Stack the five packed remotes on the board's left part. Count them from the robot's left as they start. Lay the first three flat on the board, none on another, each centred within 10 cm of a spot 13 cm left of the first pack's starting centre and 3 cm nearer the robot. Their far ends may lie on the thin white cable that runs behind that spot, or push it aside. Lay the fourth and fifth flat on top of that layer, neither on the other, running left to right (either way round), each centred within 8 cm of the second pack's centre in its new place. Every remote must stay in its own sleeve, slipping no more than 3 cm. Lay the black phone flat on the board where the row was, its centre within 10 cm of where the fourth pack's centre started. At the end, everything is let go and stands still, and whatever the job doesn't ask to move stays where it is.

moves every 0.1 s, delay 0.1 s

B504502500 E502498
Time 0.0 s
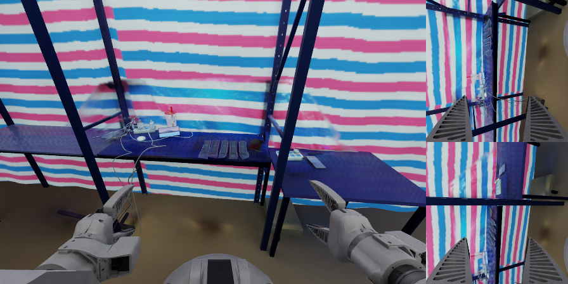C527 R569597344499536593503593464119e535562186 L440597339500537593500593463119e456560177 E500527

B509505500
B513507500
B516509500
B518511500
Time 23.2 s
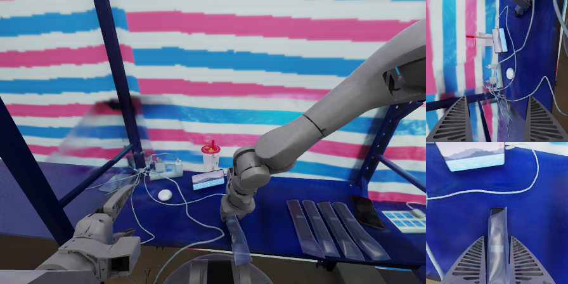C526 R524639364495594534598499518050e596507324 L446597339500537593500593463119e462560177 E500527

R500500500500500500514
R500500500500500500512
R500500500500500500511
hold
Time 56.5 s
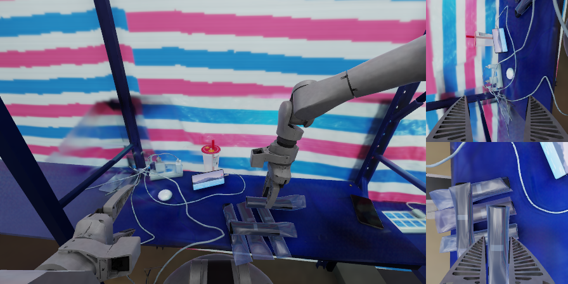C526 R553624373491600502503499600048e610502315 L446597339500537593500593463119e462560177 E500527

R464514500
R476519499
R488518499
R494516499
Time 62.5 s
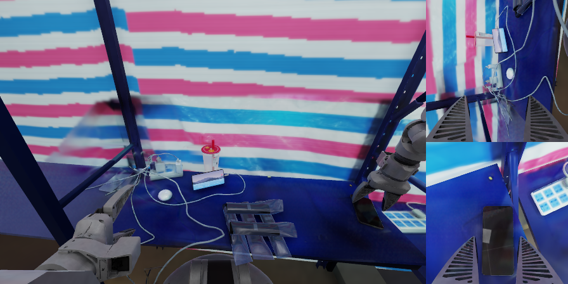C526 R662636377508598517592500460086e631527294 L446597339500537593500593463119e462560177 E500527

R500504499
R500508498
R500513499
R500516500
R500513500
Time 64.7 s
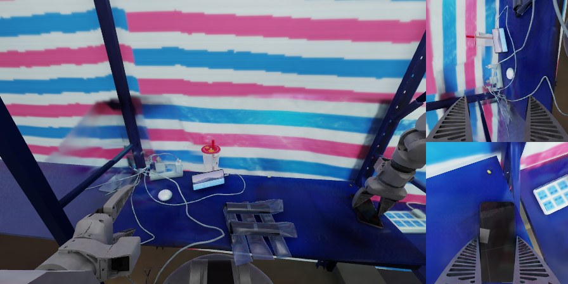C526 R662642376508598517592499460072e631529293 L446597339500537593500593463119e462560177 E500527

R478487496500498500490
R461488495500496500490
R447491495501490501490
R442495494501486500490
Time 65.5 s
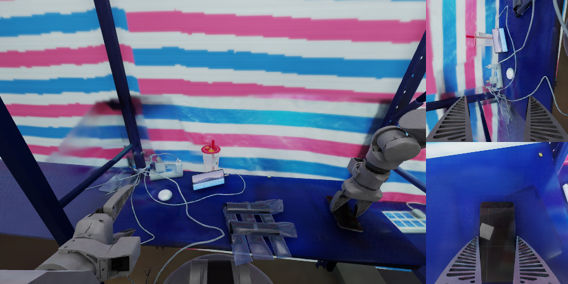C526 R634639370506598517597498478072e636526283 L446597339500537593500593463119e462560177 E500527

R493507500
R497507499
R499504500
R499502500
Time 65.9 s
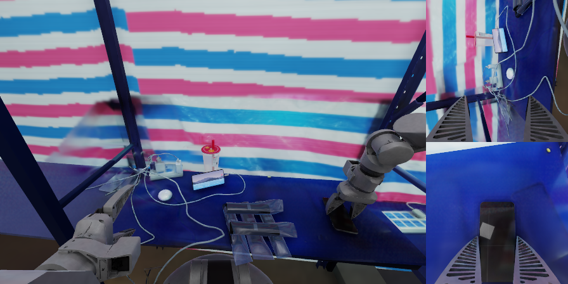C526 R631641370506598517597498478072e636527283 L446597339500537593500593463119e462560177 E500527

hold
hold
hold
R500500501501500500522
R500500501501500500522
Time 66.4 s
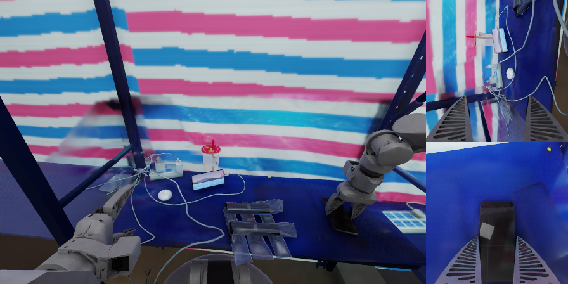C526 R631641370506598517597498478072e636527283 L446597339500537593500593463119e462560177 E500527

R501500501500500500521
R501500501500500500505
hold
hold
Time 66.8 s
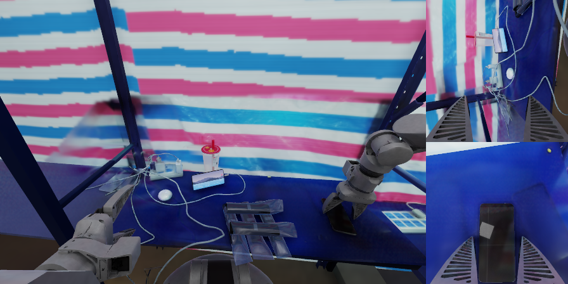C526 R631641370505598518597499477092e636527283 L446597339500537593500593463119e462560177 E500527

hold
R500495499
R500491499
R500477500
R499467501
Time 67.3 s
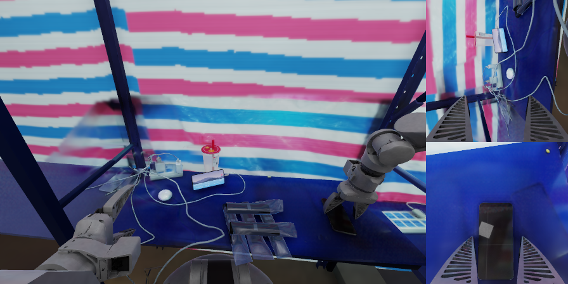C526 R631639369506598517597498478092e636526282 L446597339500537593500593463119e462560177 E500527

R498460504
R498460504
R498469504
R498479504
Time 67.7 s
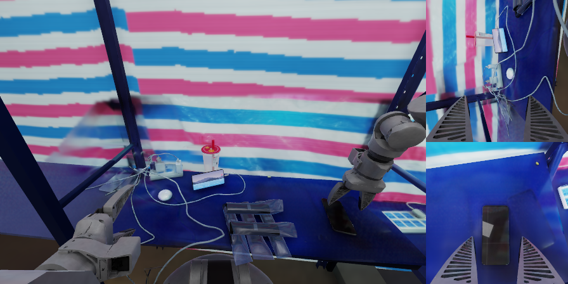C526 R631627369506598517597498477092e637524281 L446597339500537593500593463119e462560177 E500527

R498489503
R498493503
R498496502
R499496502
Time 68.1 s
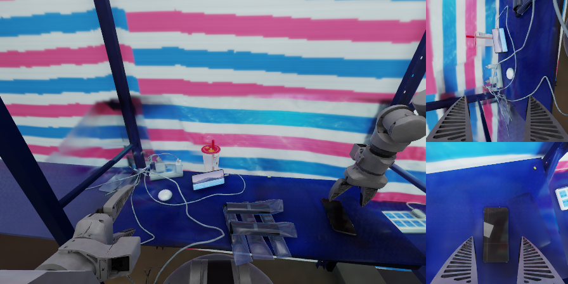C526 R631624369506598517597498478092e637523281 L446597339500537593500593463119e462560177 E500527

R499496502
R499496502
R499498501
hold
hold
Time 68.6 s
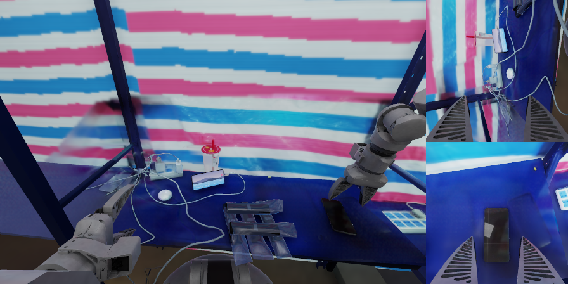C526 R631623370506598517597499478092e637523281 L446597339500537593500593463119e462560177 E500527

hold
hold
hold
hold
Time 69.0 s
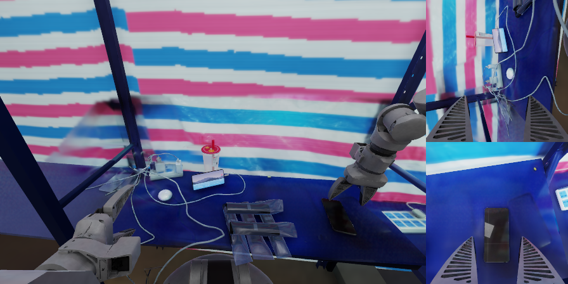C526 R631623370505598518597499478092e637523281 L446597339500537593500593463119e462560177 E500527

hold
hold
hold
hold
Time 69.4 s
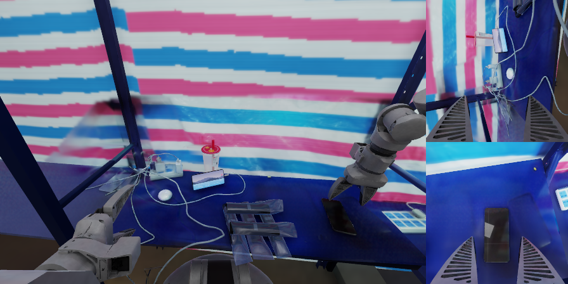C526 R631623370505598518597499477092e637523281 L446597339500537593500593463119e462560177 E500527

hold
hold
hold
hold
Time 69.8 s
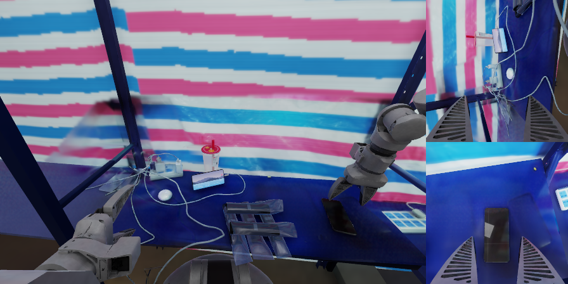C526 R631623370505598518597499477092e637523281 L446597339500537593500593463119e462560177 E500527

done
